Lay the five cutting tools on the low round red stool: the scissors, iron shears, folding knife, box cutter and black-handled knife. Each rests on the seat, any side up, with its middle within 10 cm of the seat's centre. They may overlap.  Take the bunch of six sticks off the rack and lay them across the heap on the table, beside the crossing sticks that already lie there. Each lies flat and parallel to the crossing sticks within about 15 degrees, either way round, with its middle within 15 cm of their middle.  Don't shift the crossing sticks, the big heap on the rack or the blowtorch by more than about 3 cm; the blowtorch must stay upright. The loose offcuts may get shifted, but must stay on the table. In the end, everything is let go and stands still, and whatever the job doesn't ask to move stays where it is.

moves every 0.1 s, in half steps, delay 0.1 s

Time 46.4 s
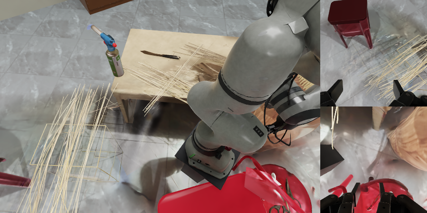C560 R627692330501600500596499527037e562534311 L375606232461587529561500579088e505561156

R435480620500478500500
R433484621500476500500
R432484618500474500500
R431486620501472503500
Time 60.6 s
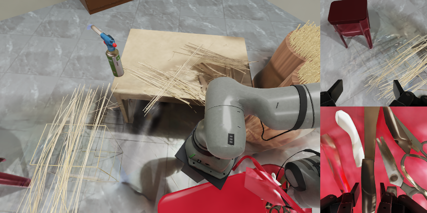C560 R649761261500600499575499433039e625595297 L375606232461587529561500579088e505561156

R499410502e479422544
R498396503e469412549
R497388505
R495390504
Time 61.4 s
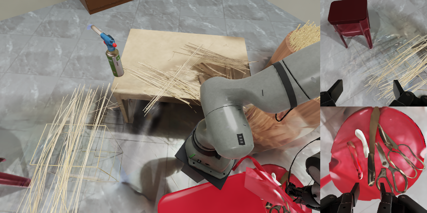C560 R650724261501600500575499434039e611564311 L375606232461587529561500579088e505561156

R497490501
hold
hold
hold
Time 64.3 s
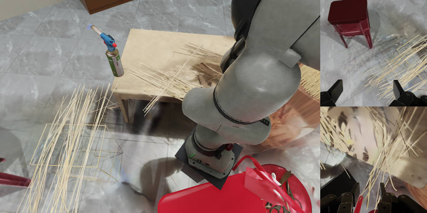C560 R592684372501600500595499531039e549533305 L375606232461587529561500579088e505561156

R393482586500516500500
R384482573499516502500
R378482565499516502500
R373484547500518500500
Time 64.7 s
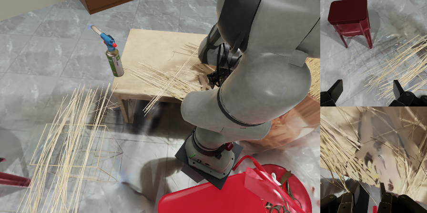C560 R568680388500600500598500521039e545532308 L375606232461587529561500579088e505561156

R368484537500518500500
R363484514500516500500
R364482501500518500500
R365484481500518500500
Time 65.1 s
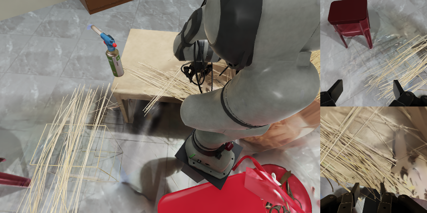C560 R541677394500600500600500508039e541533306 L375606232461587529561500579088e505561156

R365486471502516501500
R369486457502516501500
R374488448500516500500
R377490440500516500500e499506464
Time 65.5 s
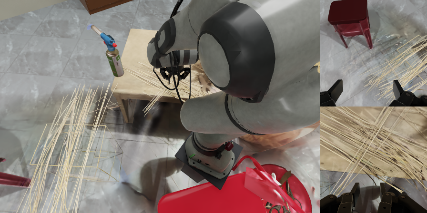C560 R516674388500600500600500497039e537534299 L375606232461587529561500579088e505561156

R377492440500516500500e502504475
R378494434500514500500
R380496431500512500500
R383498427
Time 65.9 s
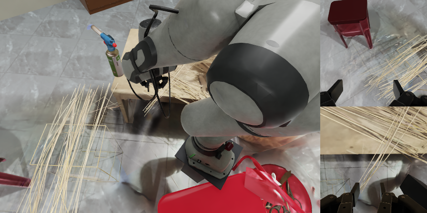C560 R491673375501600500599499487039e537535293 L375606232461587529561500579088e505561156

R383502423500500500500
R388504419499496502500
R389506417
R393508415
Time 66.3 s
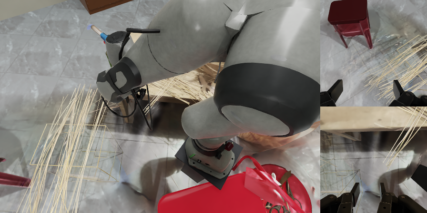C560 R465673357500600500599500486039e535535294 L375606232461587529561500579088e505561156

R395510412500498500500
R397510413500496500500
R394510413
R416510430501498498500e468502624
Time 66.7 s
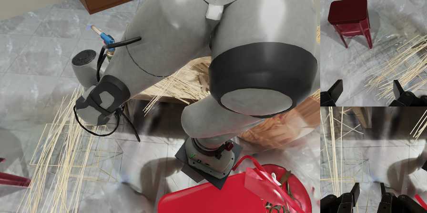C560 R443675337500600500599500488039e529535303 L375606232461587529561500579088e505561156

R436506452e480510646
R430510446500498500500
R415504436
R421506431
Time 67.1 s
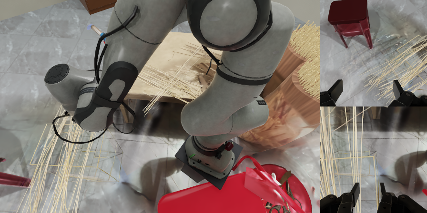C560 R428676324500600499599500490039e523538328 L375606232461587529561500579088e505561156

R448498459
R467500477
R489504495
R494504498
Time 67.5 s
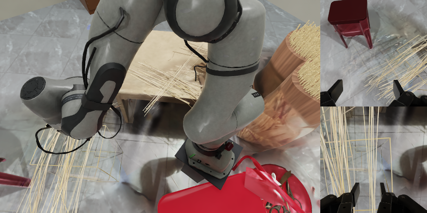C560 R419676316501600500599499490039e515543335 L375606232461587529561500579088e505561156

hold
R497498501
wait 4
R500506504
R501514510
R505534522
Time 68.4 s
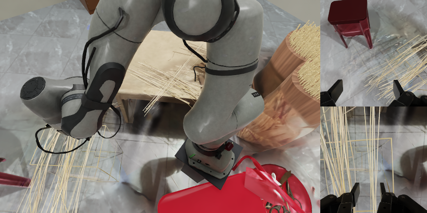C560 R418677317501600500599500490039e514544336 L375606232461587529561500579088e505561156

R508550531
R508562529
R503562518
R499554502
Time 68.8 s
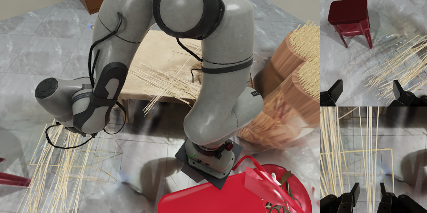C560 R420687323501600500599499490039e511547341 L375606232461587529561500579088e505561156

R496544500
R496532500
R497526501
R498514499500498500460
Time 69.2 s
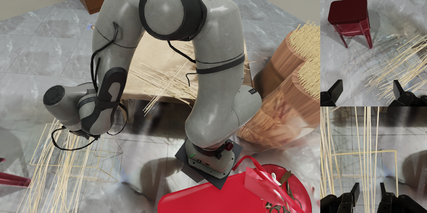C560 R420696323501600500599499490039e506552345 L375606232461587529561500579088e505561156

R497508498500498500460
R497502498500500500463
R498502499500500500473
R501502498500500500483
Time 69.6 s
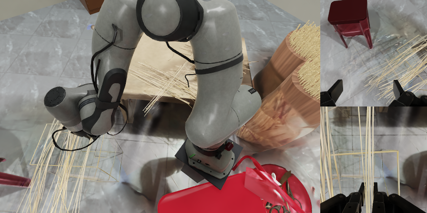C560 R420697323500600500600500490013e505552345 L375606232461587529561500579088e505561156

R501502498500500500491
R501502498500500500491
R501502498500500500491
R506494499500498500491
R513486499500496500491
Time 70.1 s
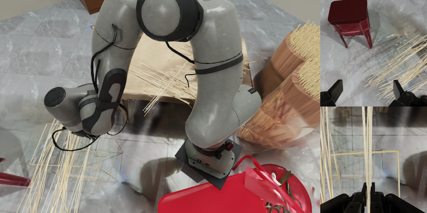C560 R420697323500600500600500490008e506552345 L375606232461587529561500579088e505561156

R529460499500492500491
R538440503499492502491
R547432504
R549436501498502499491
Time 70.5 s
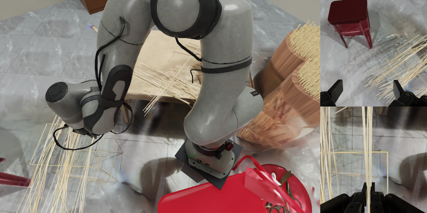C560 R425689323500600501600500495008e512546341 L375606232461587529561500579088e505561156

R534454498
R523470501
R510490499
R506496502
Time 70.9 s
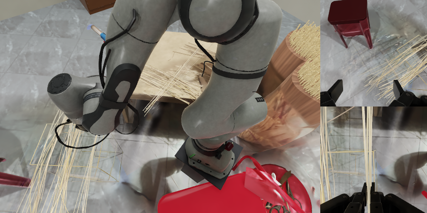C560 R431681323500600500600500494008e521539332 L375606232461587529561500579088e505561156

hold
hold
hold
hold
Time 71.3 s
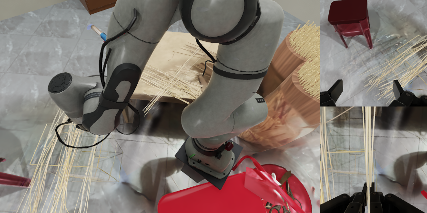C560 R431681323500600500600500494007e522539332 L375606232461587529561500579088e505561156

hold
hold
hold
hold
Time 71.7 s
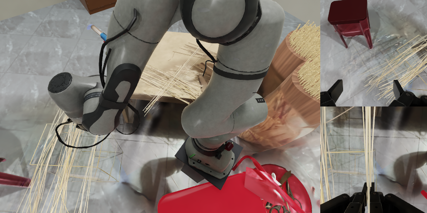C560 R431680323500600500600500494007e522539331 L375606232461587529561500579088e505561156

hold
R505500508500506500493
R510500514500510500493
R523498531502522501493
R532498539502532501493
R547498561502544501493
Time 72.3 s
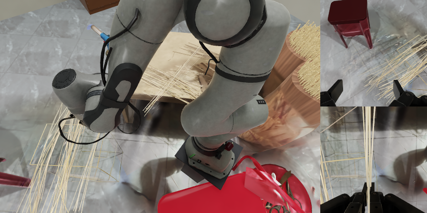C560 R435680328501600500598499482007e524537327 L375606232461587529561500579088e505561156

R553498569499550502493
R570498592499548502493
R576498601500546500493
R580498605502524501493
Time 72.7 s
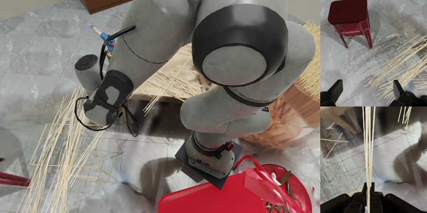C560 R447680345501600500586500449007e526535310 L375606232461587529561500579088e505561156

R578502604
R579502610
R579502607
R579502607
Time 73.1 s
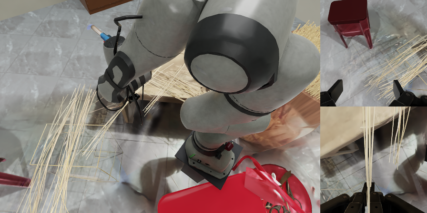C560 R463680364500600500582500443007e528535307 L375606232461587529561500579088e505561156

R579504607
R578504609
R575504609
R578504609
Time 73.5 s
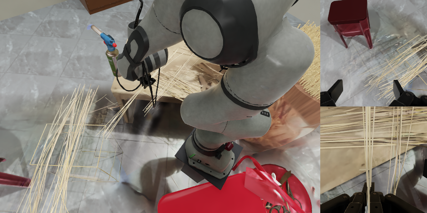C560 R482681389500600501582500443007e531534319 L375606232461587529561500579088e505561156

R578506609
R578506609
R578506609
R579508610
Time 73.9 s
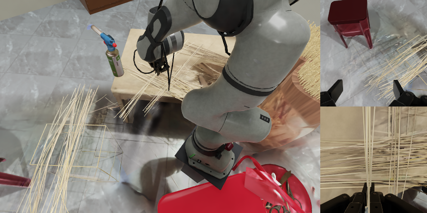C560 R499681412500600501582501443007e540536335 L375606232461587529561500579088e505561156

R579510610
R558540584
R539568558
R512576522
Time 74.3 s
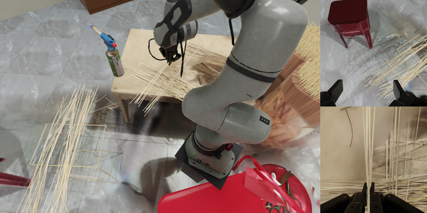C560 R513686431500600500582500443007e550542350 L375606232461587529561500579088e505561156

R502560511
R498536503
R496530502
R501518503
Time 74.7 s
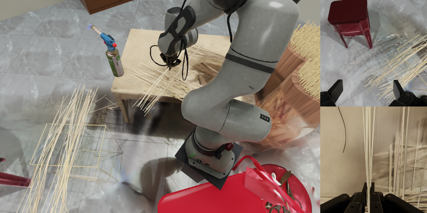C560 R514697433500600500582500443007e553548359 L375606232461587529561500579088e505561156

R502510504
R501502503500500500523
R502502501500500500523
R500502500498500499522
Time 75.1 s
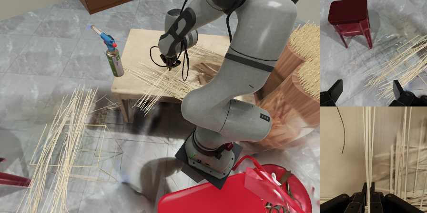C560 R514698433500600500582500443012e553549361 L375606232461587529561500579088e505561156

R500502500498500499513
hold
hold
hold
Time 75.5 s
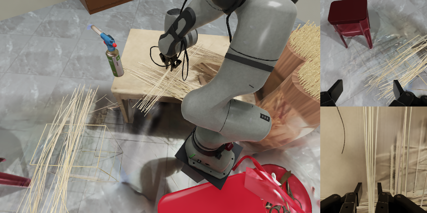C560 R514698433500600500582500443030e553550361 L375606232461587529561500579088e505561156

hold
R500492500
R500482500
R501456498
R500436496
R500412496
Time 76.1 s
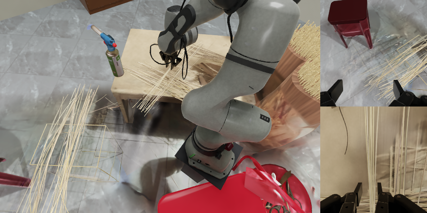C560 R514695434500600500582500443030e553548359 L375606232461587529561500579088e505561156

R499404494
R500412493
R500426493
R499456494
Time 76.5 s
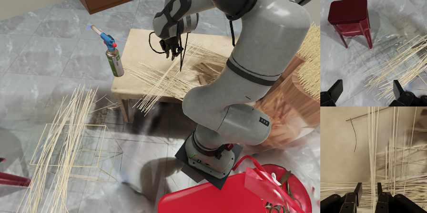C560 R514677434501600500582499443030e549540345 L375606232461587529561500579088e505561156

R500472496
R499490497
R499496497
hold
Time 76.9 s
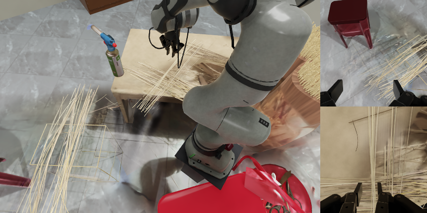C560 R514670434500600500582500443030e547538340 L375606232461587529561500579088e505561156

hold
hold
hold
hold
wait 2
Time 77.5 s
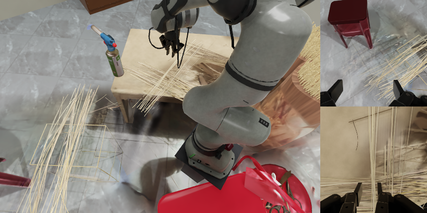C560 R514670433500600500582500443030e547538340 L375606232461587529561500579088e505561156

hold
hold
hold
hold
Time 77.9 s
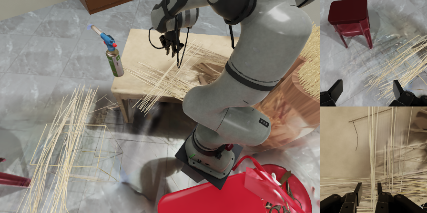C560 R514670433500600500582500443030e546538340 L375606232461587529561500579088e505561156

hold
hold
hold
hold
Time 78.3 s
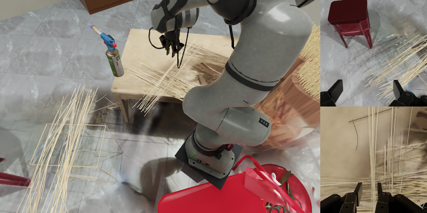C560 R514670433500600500582500443030e546538340 L375606232461587529561500579088e505561156

hold
hold
hold
hold
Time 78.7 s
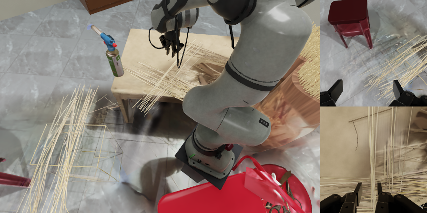C560 R514670433500600500582500443030e546538340 L375606232461587529561500579088e505561156

done
